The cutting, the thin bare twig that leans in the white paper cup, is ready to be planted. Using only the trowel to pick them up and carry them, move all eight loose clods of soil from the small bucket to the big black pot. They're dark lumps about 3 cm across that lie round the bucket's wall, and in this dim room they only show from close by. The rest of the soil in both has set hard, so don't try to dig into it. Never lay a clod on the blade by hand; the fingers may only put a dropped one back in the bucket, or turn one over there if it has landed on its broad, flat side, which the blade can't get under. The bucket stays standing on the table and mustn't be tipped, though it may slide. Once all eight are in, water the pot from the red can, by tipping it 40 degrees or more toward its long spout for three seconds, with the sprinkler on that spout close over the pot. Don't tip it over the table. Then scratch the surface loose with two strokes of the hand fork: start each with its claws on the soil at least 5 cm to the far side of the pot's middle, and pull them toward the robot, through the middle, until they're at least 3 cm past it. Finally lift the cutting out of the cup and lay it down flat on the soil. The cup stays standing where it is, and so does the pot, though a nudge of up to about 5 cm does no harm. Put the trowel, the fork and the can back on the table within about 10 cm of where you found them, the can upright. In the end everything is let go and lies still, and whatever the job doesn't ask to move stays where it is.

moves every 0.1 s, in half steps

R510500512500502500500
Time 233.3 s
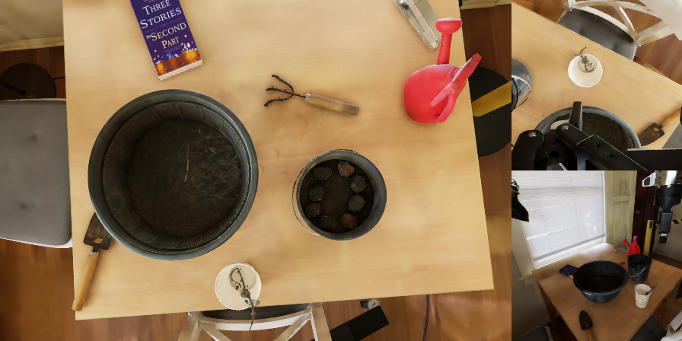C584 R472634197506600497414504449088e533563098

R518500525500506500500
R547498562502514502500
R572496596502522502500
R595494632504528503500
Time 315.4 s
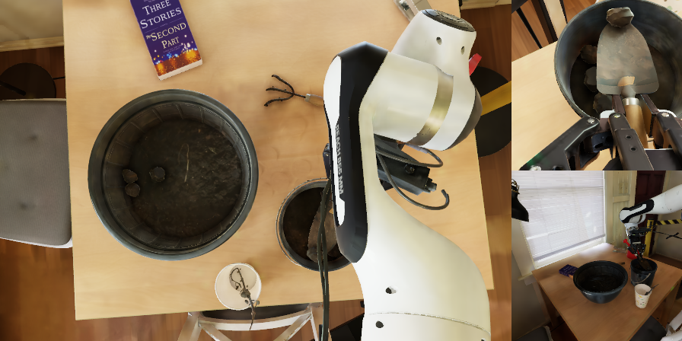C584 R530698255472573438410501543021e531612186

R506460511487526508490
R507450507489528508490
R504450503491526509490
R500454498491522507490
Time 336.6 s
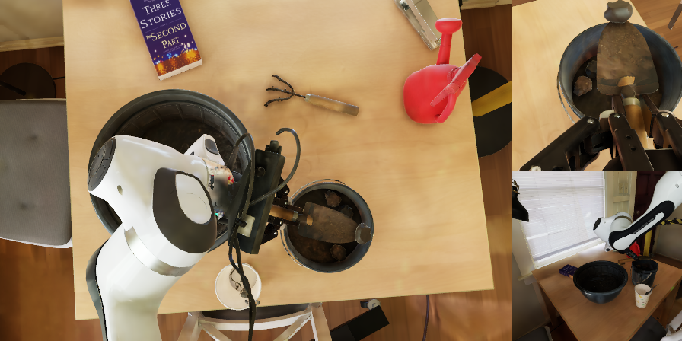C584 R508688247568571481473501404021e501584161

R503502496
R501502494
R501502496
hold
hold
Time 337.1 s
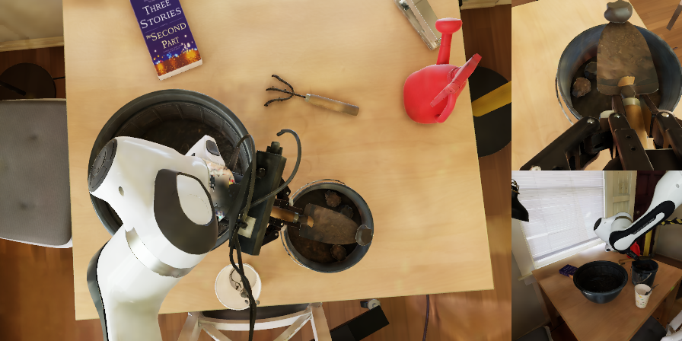C584 R509688247568570481473500404021e501584161

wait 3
R485502504500498502490
R471502506500494502490
R431502512500486500490
R398502517500480500490
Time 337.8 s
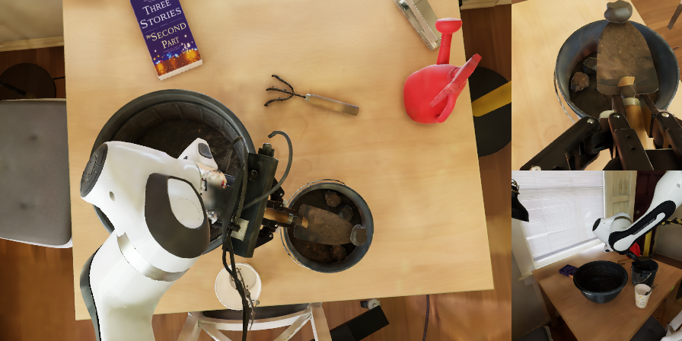C584 R505687246569570483476500403021e499584160

R367502526500474500490
R353502534500470500490
R351506538500470498490
R354510540498470498490
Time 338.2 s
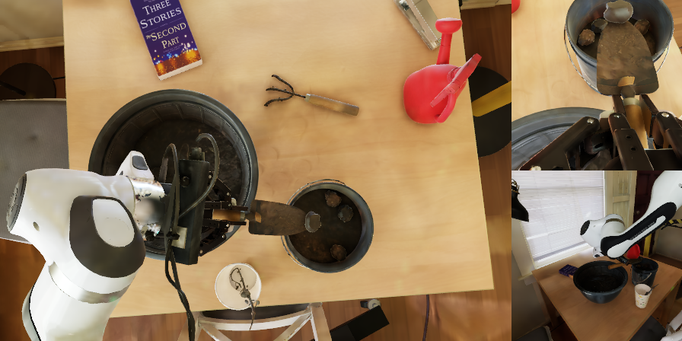C584 R483686248570572496491503400021e493586159

R356512541496472497490
R358512543494472497490
R358512543494472497490
R360514543494472497490
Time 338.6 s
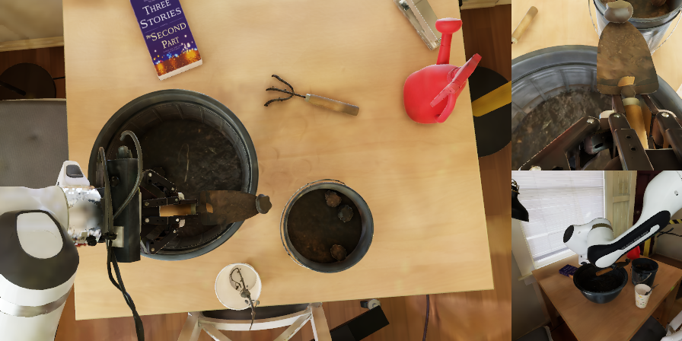C584 R462686251570571507507503400021e485593160

R372522541494476499490
R385530537494478501490
R412546535493482507490
R433556530492486511490
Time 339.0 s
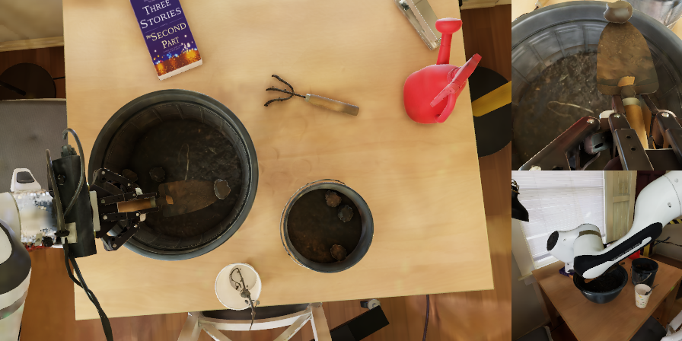C584 R446688254567573514518503402021e479600161

R457570528491492517490
R471582528492494525490
R484586524491496531490
R496586516489498535490
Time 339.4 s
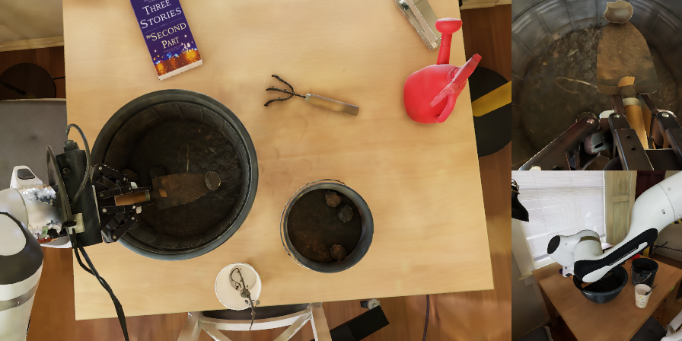C584 R442697257560578516522504402021e479603164

R505556507485500542490
R508524499482500552490
R513490494483500560490
R520468491482500566490
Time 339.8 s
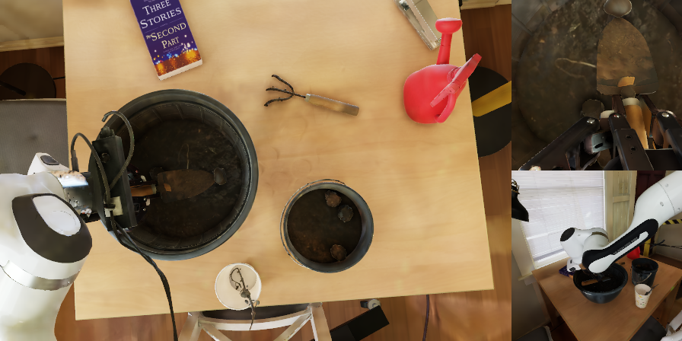C584 R443702260541591511521503402021e487598166

R518460487485500558490
R515464482486498551490
R491458476490498537490
R471454475494498529490
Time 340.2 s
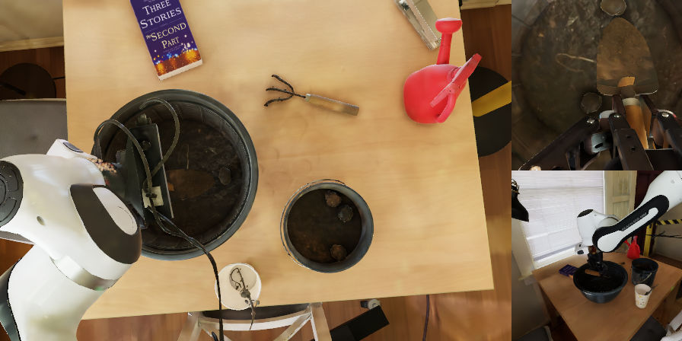C584 R446694259520598506520502402021e498588164

R463442478496498516490
R464432484497498506490
R481420489499502494490
R495410495498508484490
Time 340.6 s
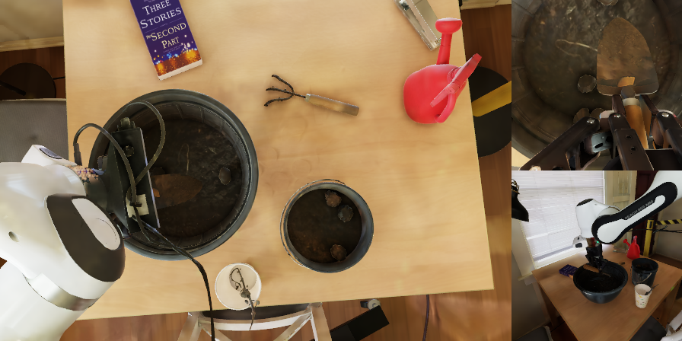C584 R442684256519598506521502402021e499584160

R517416505501520480490
R536426514501530478490
R568452520501544482490
R591474524500556486490
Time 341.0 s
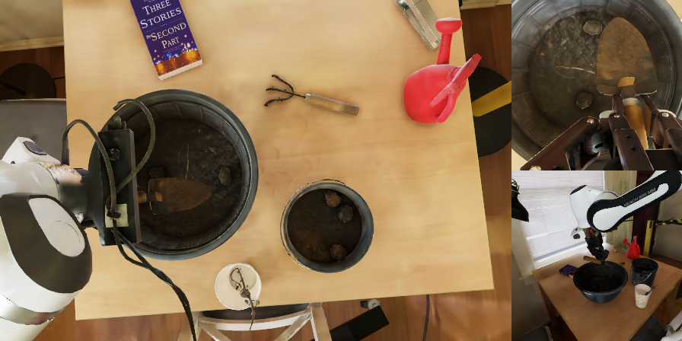C584 R448673256530595503507501400021e498584159

R625496527500570490490
R648508527499582494490
R664516523496592499490
R675518519496598501490
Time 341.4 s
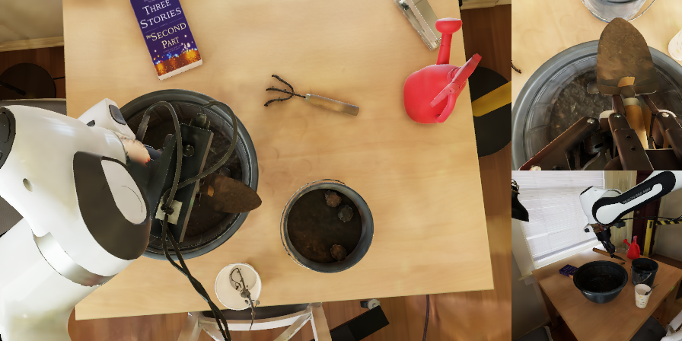C584 R472673260534593491467503406021e503584161

R680522513495600503490
R681522507495602503490
R660528502495592503490
R638530497497580504490
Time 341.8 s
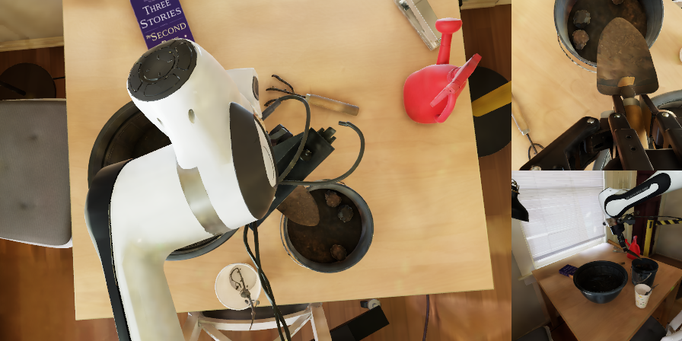C584 R502675262527593476427503432021e511584164

R598544495497562504490
R566556492497548504490
R531574493499532504490
R510588500503520507490
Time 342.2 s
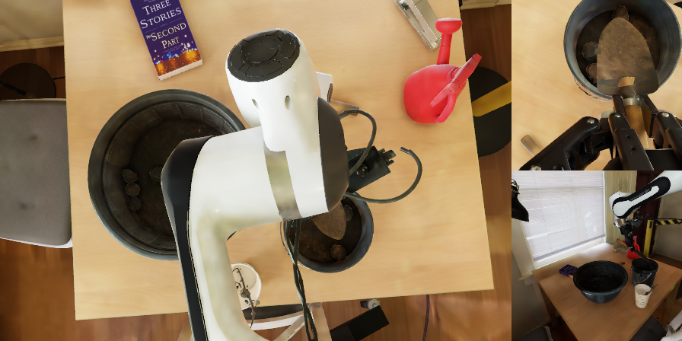C584 R515681260521593469413503450021e515584166

R497592504507512507490
R493588503507508509490
R496574497509506509490
R499560494511504510490
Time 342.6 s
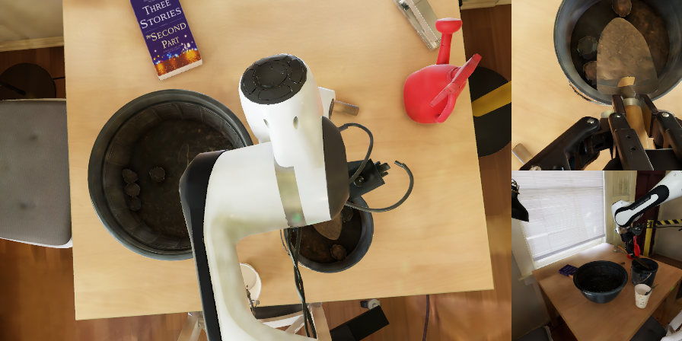C584 R516692259519594471412503452021e516584166

R503548490507504507490
R504536484503504507490
R504526484499504504490
R502520486497504504490
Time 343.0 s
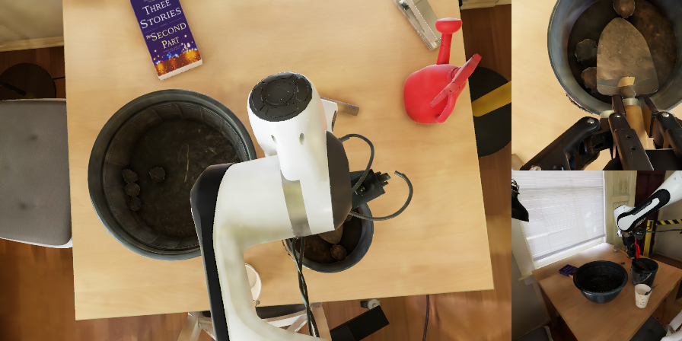C584 R517697256519594471412503452021e516584166

R504516488496504501490
R504516488496504501490
R505512491494504499490
R506512489492504499490
R503506492488504496490
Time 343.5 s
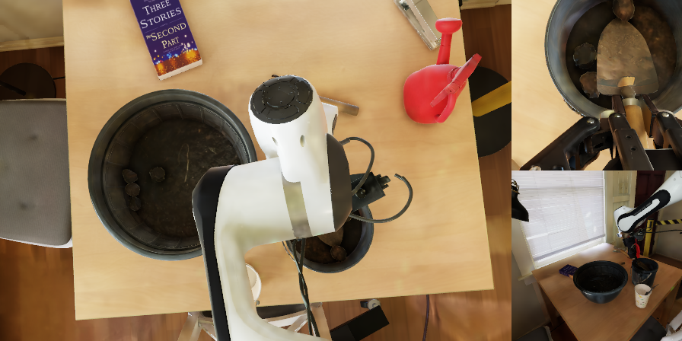C584 R517698254519593470412503452021e516584166

R500500498485504494490
R497496508486504496490
R493494519490504497490
R492498525498502500490
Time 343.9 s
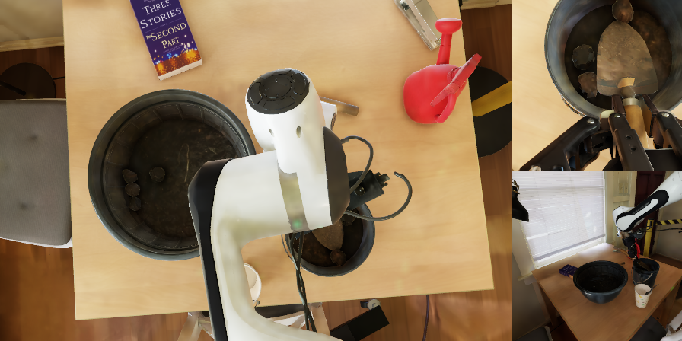C584 R517697254520592466412502453021e516585167

R492502527502502502490
R495508517506502503490
R498514512509502505490
R498514510509502505490
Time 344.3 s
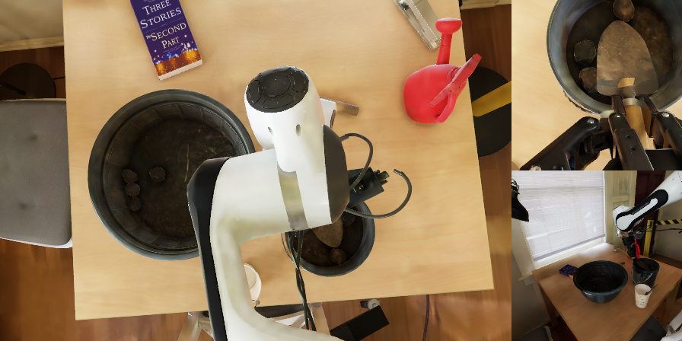C584 R517697255520593468412502453021e516585167

R499512506505502505490
R499508504503504505490
R499504506503504505490
R499504508503504505490
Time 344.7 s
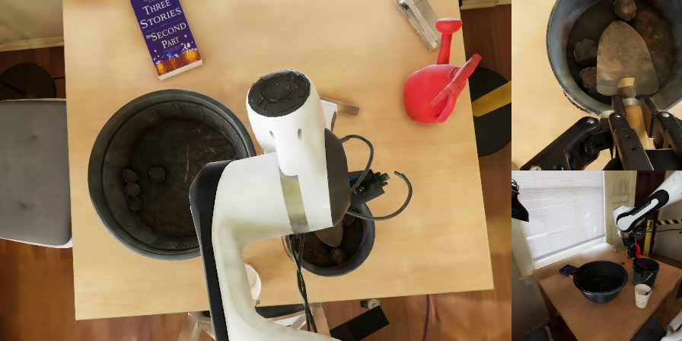C584 R517697255520593468412502453021e516585167

R497504508503502505490
R495506505
R493504503
R494504501
